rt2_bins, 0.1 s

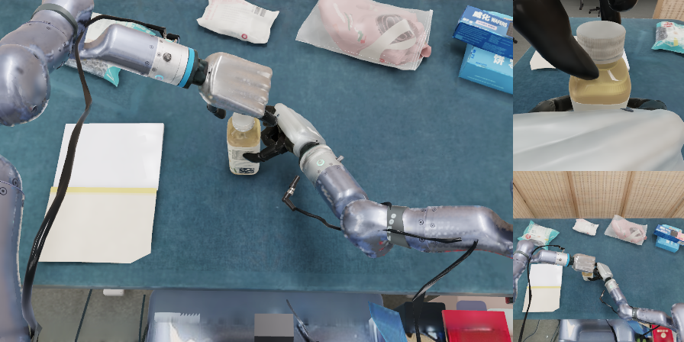R 430 50 91, -4 91 -42, 100 4 1, 55, tips -11 89 125, -24 134 142, -30 75 97, -42 82 78, -56 78 66. L 434 57 169, -1 0 -100, -20 -98 0, 65, tips 6 83 130, 21 138 142, 26 80 93, 40 85 77, 55 82 65. Camera 22 16 845, 42 2 -91, 4 -100 0

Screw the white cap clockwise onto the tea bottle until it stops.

0 128 128 128 128 128 128 228 128 128 128 128 128 128 128 128 128 128 128 128 128 128 128 128 128 128 128 128 128 76 128 128 128 128 128 128 128 128 128 128 128 128 128 128 128
